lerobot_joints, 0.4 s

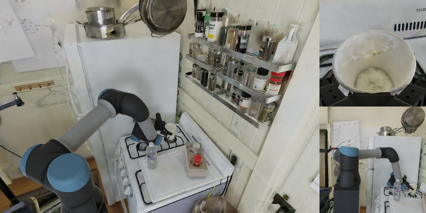R joints -149 -6 71 -199 -135 37, 688 371 93, 78 -36 -51, -41 -91 0, 85. Camera 41 -473 999, 46 70 -54, 84 -55 0
{"j1.pos": -148.7, "j2.pos": -5.6, "j3.pos": 70.7, "j4.pos": -198.8, "j5.pos": -135.4, "j6.pos": 36.8, "grip.pos": 100}

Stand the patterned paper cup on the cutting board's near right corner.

{"j1.pos": -148.7, "j2.pos": -5.2, "j3.pos": 70.3, "j4.pos": -199.2, "j5.pos": -135.6, "j6.pos": 36.4, "grip.pos": 94}
